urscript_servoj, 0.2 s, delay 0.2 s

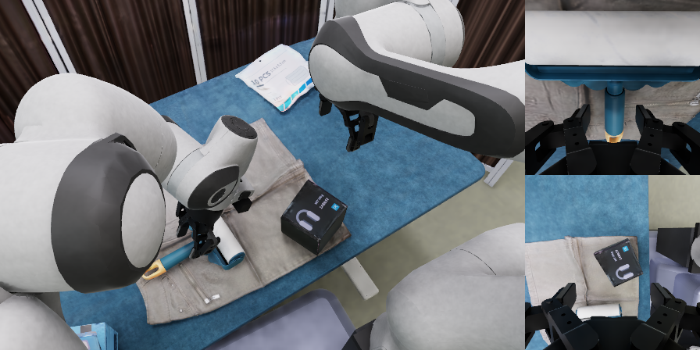R joints 1 -41 0 -153 0 112 45, 333 -246 323, 1 1 -100, -100 -1 -1, 85. L joints -8 19 -26 -136 37 129 -25, 380 60 53, -5 44 -90, -99 -12 -1, 52. Camera -53 94 903, 51 -25 -83, -44 -90 0
servoj([0.0133, -0.7217, -0.0069, -2.6619, 0.0040, 1.9503, 0.7868]) # right
rq_move(0) # right
servoj([-0.1415, 0.3354, -0.4527, -2.3650, 0.6445, 2.2461, -0.4402]) # left
rq_move(99) # left

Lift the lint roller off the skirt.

servoj([-0.1469, 0.3908, -0.4310, -2.3577, 0.6763, 2.2890, -0.4684]) # left
